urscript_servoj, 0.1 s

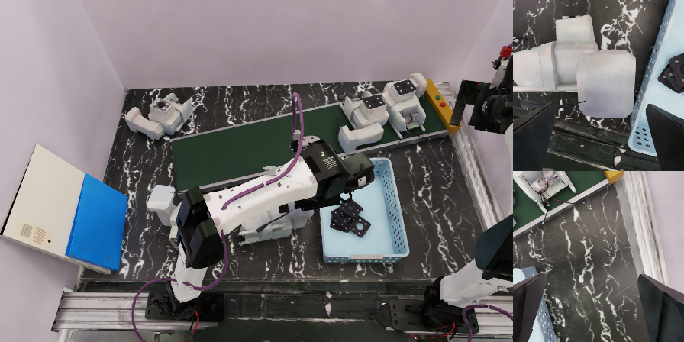R joints -13 91 96 -51 -1 1, 398 -394 262, 68 -16 -72, -23 -97 0, 89. L joints -63 110 111 -89 -34 -75, 217 18 188, 50 23 -83, 25 -96 -11, 85. Camera -182 65 968, 52 7 -85, 5 -100 -5
servoj([-0.2290, 1.5860, 1.6746, -0.8945, -0.0130, 0.0119]) # right
rq_move(8) # right
servoj([-1.1051, 1.9244, 1.9344, -1.5603, -0.5860, -1.3127]) # left
rq_move(21) # left

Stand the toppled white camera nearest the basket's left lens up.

servoj([-0.2295, 1.5877, 1.6762, -0.8920, -0.0136, 0.0120]) # right
rq_move(7) # right
servoj([-1.0991, 1.9270, 1.9204, -1.5347, -0.5890, -1.3028]) # left
rq_move(22) # left
